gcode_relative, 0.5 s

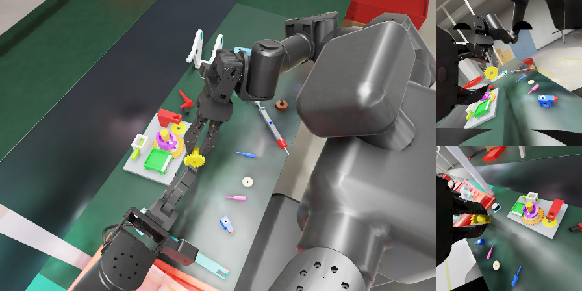R 350 -15 180, 12 54 -83, -77 -48 -42, 26. L 336 62 189, 13 -94 -31, 45 33 -83, 66. Camera 101 321 886, 25 -46 -85, -88 -47 0

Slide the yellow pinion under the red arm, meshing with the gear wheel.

T1 G91 G1 X7.9 Y-13.4 Z-9.8 A-4.0 B-6.4 C3.7 S0.0
T2 G91 G1 X0.0 Y6.5 Z0.2 A-0.8 B6.3 C4.6 S106.5
